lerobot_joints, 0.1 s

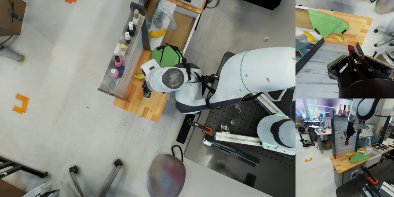R joints -20 36 21 -118 -34 166 18, 643 57 260, 27 6 -96, -20 98 0, 14. Camera 584 162 1259, 2 -5 -100, -91 -42 0
{"j1.pos": -19.7, "j2.pos": 35.6, "j3.pos": 21.4, "j4.pos": -118.4, "j5.pos": -34.5, "j6.pos": 166.0, "j7.pos": 18.3, "grip.pos": 17}

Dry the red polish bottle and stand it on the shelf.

{"j1.pos": -26.9, "j2.pos": 27.8, "j3.pos": 33.4, "j4.pos": -119.1, "j5.pos": -27.2, "j6.pos": 156.1, "j7.pos": 6.9, "grip.pos": 0}
